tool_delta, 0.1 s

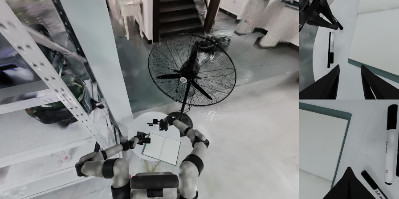R 64 1124 560, -37 92 -15, 6 19 98, 0. L -60 1083 479, 61 64 46, -4 61 -79, 35. Camera 1182, -2 77 64, 100 3 0

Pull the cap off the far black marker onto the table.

R505514499496500499518 L500500500500500500501
